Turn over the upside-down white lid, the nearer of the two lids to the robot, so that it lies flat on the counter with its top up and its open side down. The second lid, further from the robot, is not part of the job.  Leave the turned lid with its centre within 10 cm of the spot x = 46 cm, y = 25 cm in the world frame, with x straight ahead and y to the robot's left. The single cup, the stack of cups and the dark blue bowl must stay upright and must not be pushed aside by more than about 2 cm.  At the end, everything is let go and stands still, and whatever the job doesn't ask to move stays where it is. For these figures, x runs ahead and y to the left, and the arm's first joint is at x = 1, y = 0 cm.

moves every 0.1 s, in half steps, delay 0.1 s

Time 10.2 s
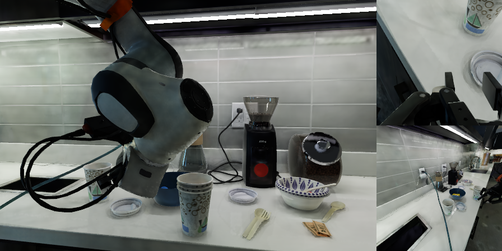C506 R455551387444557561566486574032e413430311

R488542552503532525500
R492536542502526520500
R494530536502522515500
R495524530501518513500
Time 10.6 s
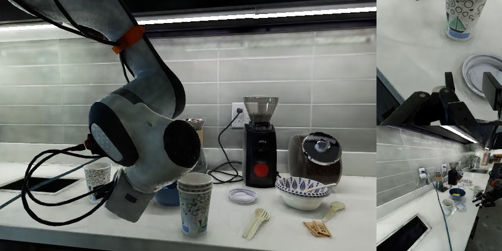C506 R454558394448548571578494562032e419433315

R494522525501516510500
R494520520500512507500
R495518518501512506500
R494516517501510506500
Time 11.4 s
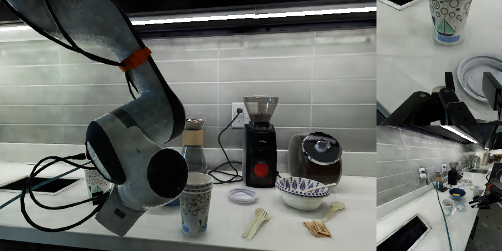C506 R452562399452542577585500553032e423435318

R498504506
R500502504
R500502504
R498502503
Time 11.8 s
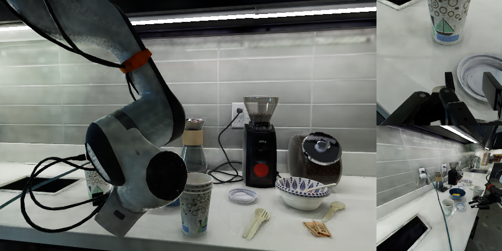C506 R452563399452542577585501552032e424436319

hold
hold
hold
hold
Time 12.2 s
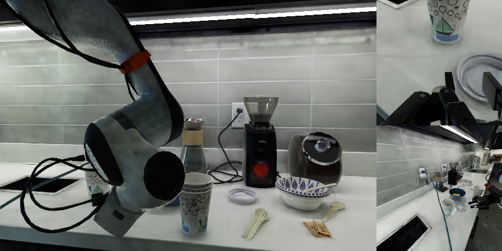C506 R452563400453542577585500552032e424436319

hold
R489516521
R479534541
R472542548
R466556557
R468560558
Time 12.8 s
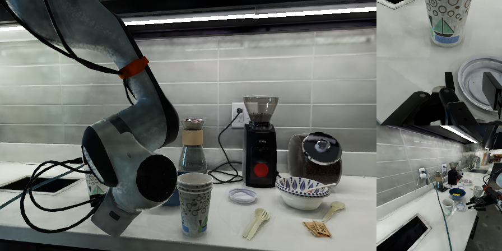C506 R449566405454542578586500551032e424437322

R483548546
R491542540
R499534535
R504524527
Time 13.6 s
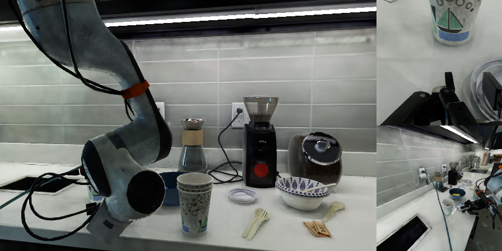C506 R443574412453543577586500552032e429441328

R508506510
R506506509500500500468
R504506505500500500468
R502504504500500500471
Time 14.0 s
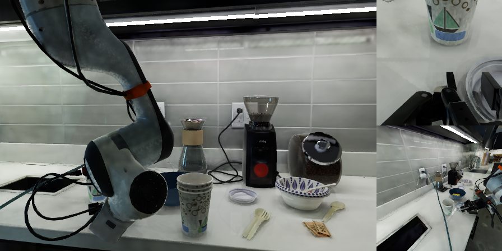C506 R444575413453542578586500552025e429441328

R501502503500500500481
R500498500500500500490
R498500499500500500490
R497486498500500500491
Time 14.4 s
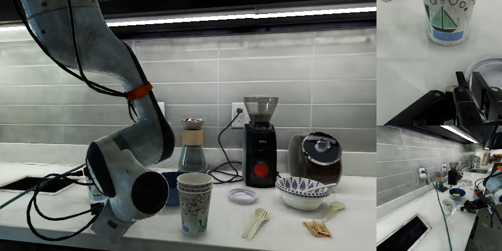C506 R445575414453542578586500552010e430442329

R497472498
R497452498
R498432496
R494438494
R490450489
R485466486
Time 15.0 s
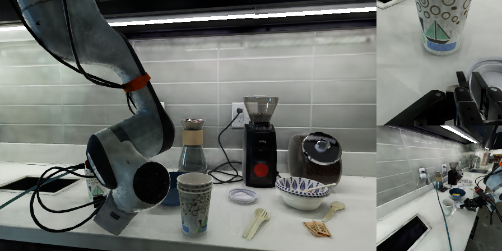C506 R446570415455542579586497551009e427440327

R485476483497498505492
R485482483497498505492
R487484487
R492484490
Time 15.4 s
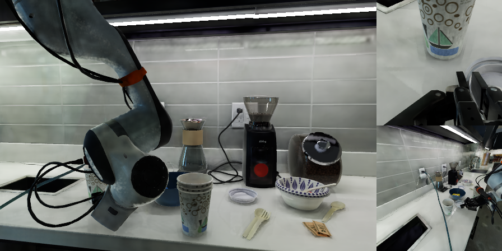C506 R445568414454542578586499551009e425438326

R496488495
R499492497
hold
R503502499
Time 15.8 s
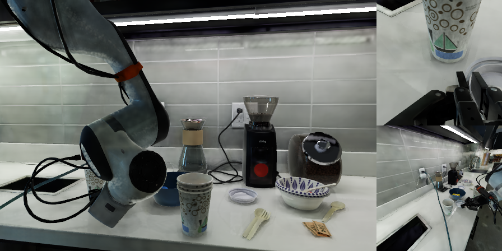C506 R444566413453543578586500552009e423437325

R504504500
R506504499
R504504500
R504504500
R503504502
R502504501
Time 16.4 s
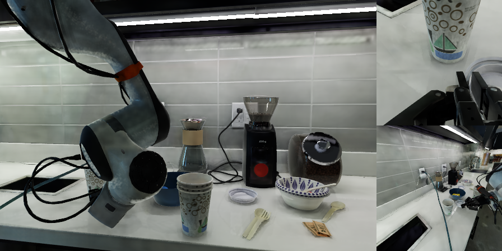C506 R444566413453542578586500552009e423437324

R501504503
R501504503
R502504504
R503502502
R503502502
R503500502
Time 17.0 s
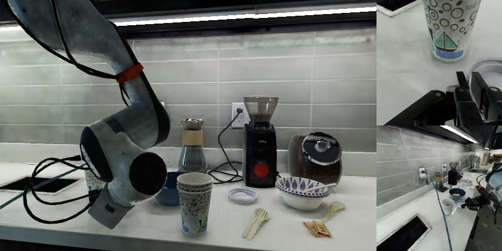C506 R444566413453542578586500552009e424437325

hold
hold
hold
hold
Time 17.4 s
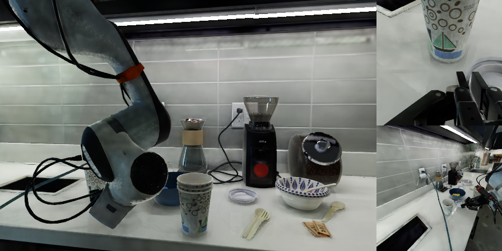C506 R445566413453542578586500552009e424437325

hold
R499492494491496492492
R496482488482494484492
R495478478472490473492
R493474470463490465492
R486472465462490459492
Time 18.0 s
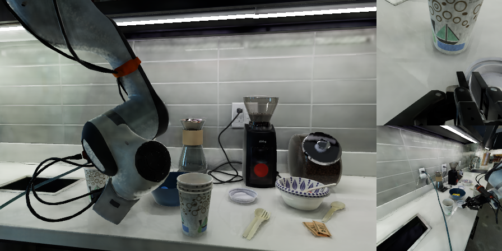C506 R445567411453550572583497556009e421436323

R482474460461492456492
R483476456462492455492
R487480454464492456495
R492480457465490454495
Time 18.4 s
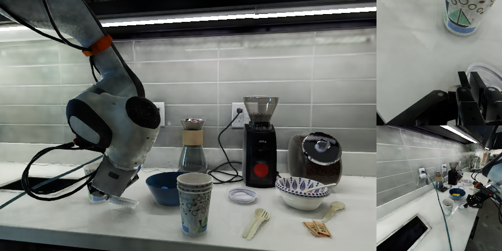C506 R445565407460571558576491564006e410431319

R494482461468490454495
R498482466471490453495
R498480470471490453495
R500480474473490452495
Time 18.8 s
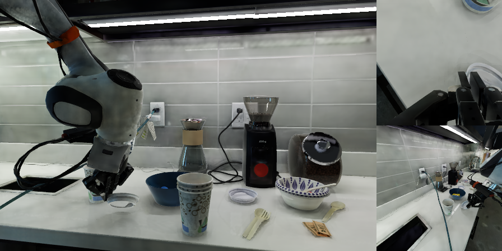C506 R446564402473587541567486573006e401428314

R501478477474488451495
R501480479476488452495
R504480479479488451495
R508480479479488451495
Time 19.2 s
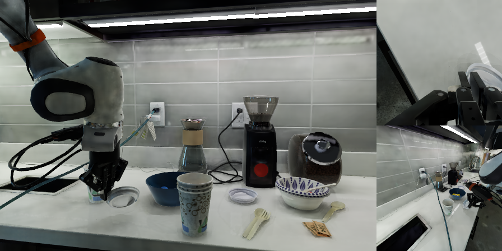C506 R446563399491596525555484582006e395427312

R510482480479488451495
R512482481480486449495
R511484486482486450495
R511484486482486450495
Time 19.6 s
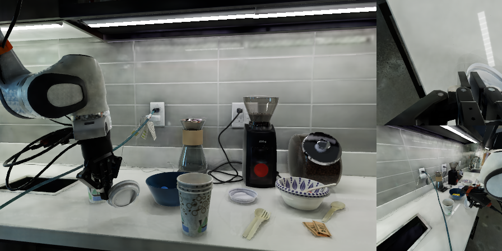C506 R448562397511599512543484589006e390427311

R512486489484486450495
R512488489484484450495
R512490489484484450495
R514494490484484450495
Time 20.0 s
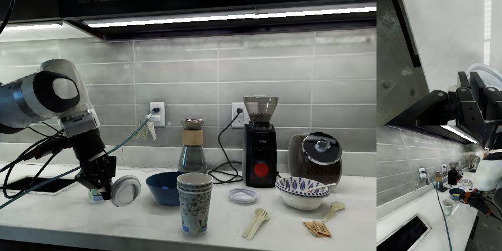C506 R450562396533594503530486594006e385428314

R515496488483484449495
R516500486482484446495
R518502490482484446495
R519506493485484445495
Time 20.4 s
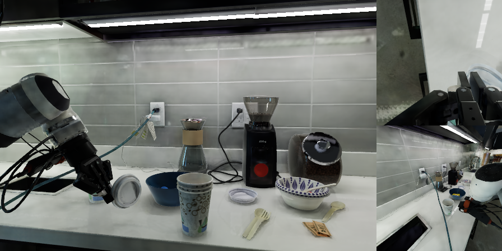C506 R452563394554584499517490598006e378430319

R521508497485482445495
R523516498487482446495
R523520498487484449495
R519520500490486456495
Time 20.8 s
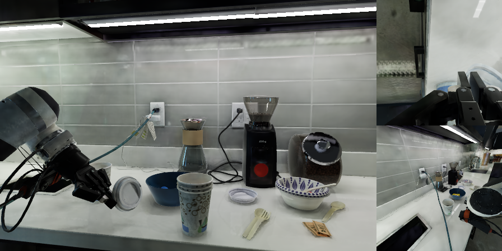C506 R455565392573569498507496600006e367435328

R514522504494488465495
R511522509497490475495e406578554
R507524511499490483495
R504526512499492487495
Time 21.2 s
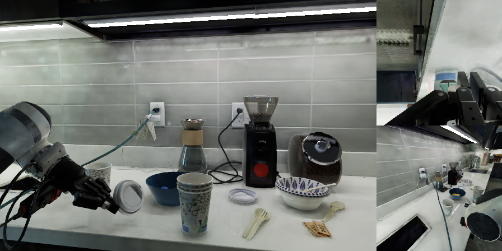C506 R457567391583556498503500600006e355444335

R501528513499492490495
R499532513499492490495e431576537
R497528512502492494495e439568530
R497522512502494497495
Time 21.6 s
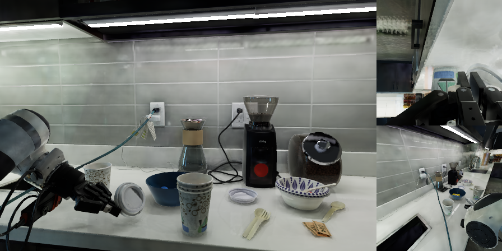C506 R458569391586551499500502600006e349449339

R496518510
R495518508
R492518509
R489518510
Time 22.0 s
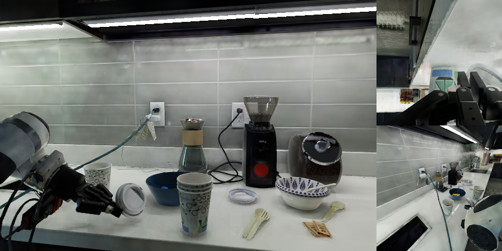C506 R459570391587549500499502600006e346453340

R493516507
R497510505
R501506503
hold
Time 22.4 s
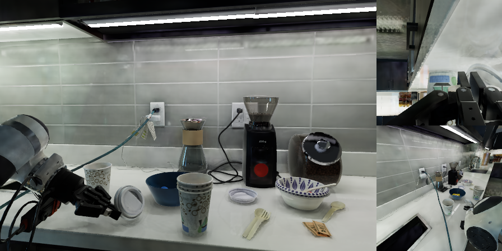C506 R458572392587550501498501600006e344455341

hold
hold
R496500500500500500527
R494500498500500500527
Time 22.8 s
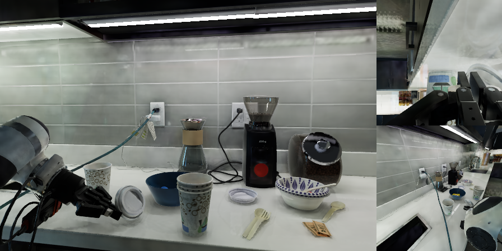C506 R458572392587550501498501600007e343456342

R484500499500500500525
R475498498500500500516
R456494498500500500507e487484461
R440488497e488474445
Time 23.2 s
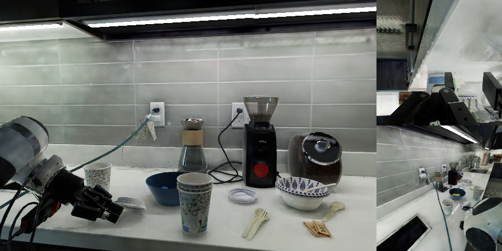C506 R457572393587550502498500600033e342456341

R425472491
R419458482494500498500
R431442478492500502500
R446434473491502504500
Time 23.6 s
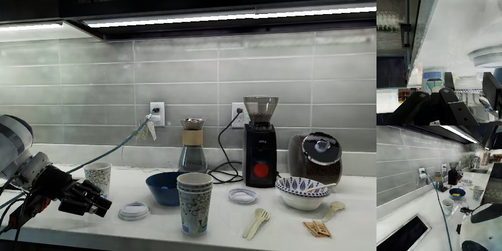C506 R448568396588547504497497600033e340453333

R465440469490502508540
R478452464489504510540
R486476463487504509540
R492494464489502507540
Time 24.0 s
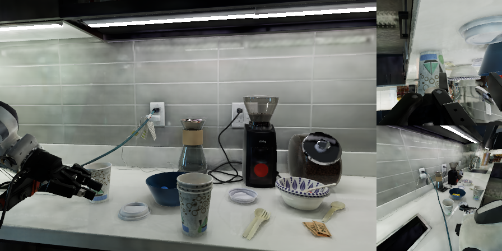C506 R443558396588547505497495600048e343446321

R495506466487502506532
R499508468488502504524
R499506471489502502515
R498504473489502502507
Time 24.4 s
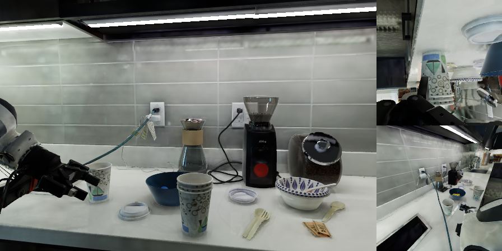C506 R442557395587549504498496600082e345443319

R496504476491502504500
R495504485493500503500
R495504492
hold
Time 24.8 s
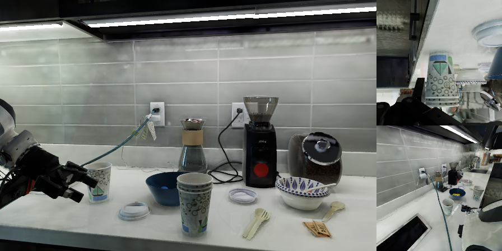C506 R442558392587550501498501600085e347442318

hold
R502496504
R502496504
R502496504
R502496504
R502496504
R502496504
R502496504
R502496504
R502496504
R502496504
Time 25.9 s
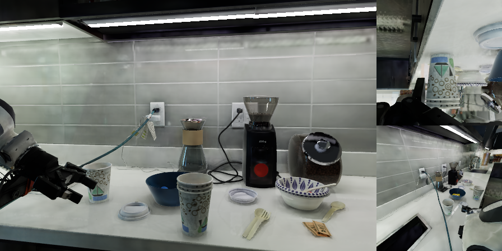C506 R441558392586550501498501600085e347441318

hold
hold
hold
hold
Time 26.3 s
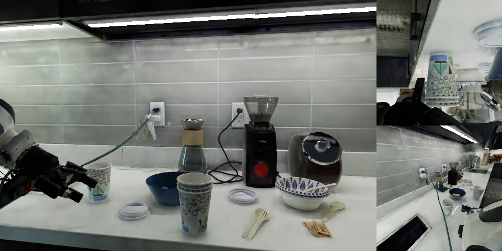C506 R442557392587550501498501600085e347442318

hold
hold
hold
hold
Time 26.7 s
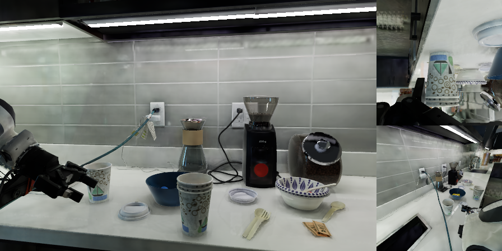C506 R442557392587550501498501600085e347442318

done
